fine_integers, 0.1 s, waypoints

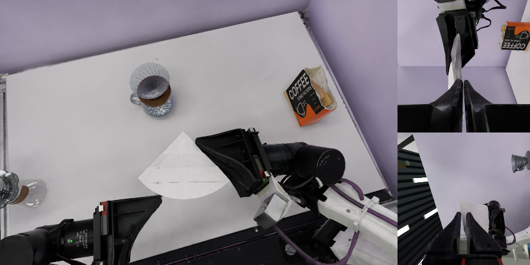R 247 -36 363, 9 95 30, -21 31 -93, 8. L 179 62 338, -11 -99 2, -1 -2 -100, 1. Camera 138 -3 781, 31 -8 -95, -25 -97 0
24716,-3633,36341,-12491,2075,1258,780,17863,6196,33774,-1114,-21359,21867,50

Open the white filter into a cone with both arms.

23851,-2780,34142,-13203,2172,2087,740,17981,6264,34063,-1298,-21405,22015,0
